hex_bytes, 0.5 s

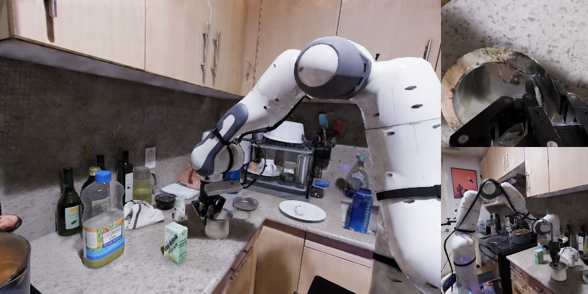R -19 409 762, 1 100 1, -87 2 -50, 26. Camera 470, 1 16 99, 100 -7 0

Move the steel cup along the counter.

8028017DE7FC80480DFF3
